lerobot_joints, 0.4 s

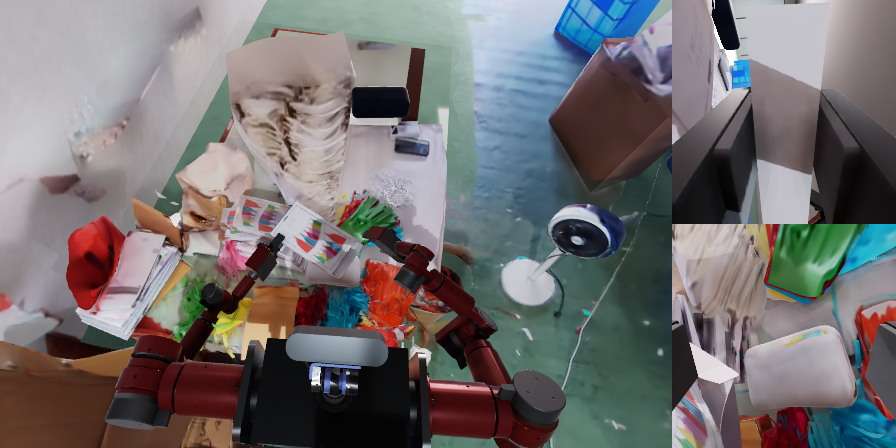R joints 151 -95 35 78 32 -78 -92, 528 -108 233, 52 41 -75, -26 -76 -59, 78. L joints -83 -84 114 -105 -117 6 29, 525 221 208, 85 -50 15, -17 0 99, 21. Camera -103 3 1354, 53 2 -85, 7 -100 2
{"right_j1.pos": 151.1, "right_j2.pos": -95.3, "right_j3.pos": 35.4, "right_j4.pos": 78.4, "right_j5.pos": 32.5, "right_j6.pos": -78.1, "right_j7.pos": -92.3, "right_grip.pos": 100, "left_j1.pos": -83.0, "left_j2.pos": -84.2, "left_j3.pos": 113.6, "left_j4.pos": -104.5, "left_j5.pos": -117.3, "left_j6.pos": 6.4, "left_j7.pos": 29.3, "left_grip.pos": 27}

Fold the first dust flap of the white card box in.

{"right_j1.pos": 149.7, "right_j2.pos": -95.8, "right_j3.pos": 34.4, "right_j4.pos": 75.9, "right_j5.pos": 31.6, "right_j6.pos": -75.2, "right_j7.pos": -93.0, "right_grip.pos": 100, "left_j1.pos": -83.0, "left_j2.pos": -84.2, "left_j3.pos": 113.6, "left_j4.pos": -104.5, "left_j5.pos": -117.3, "left_j6.pos": 6.4, "left_j7.pos": 29.3, "left_grip.pos": 22}
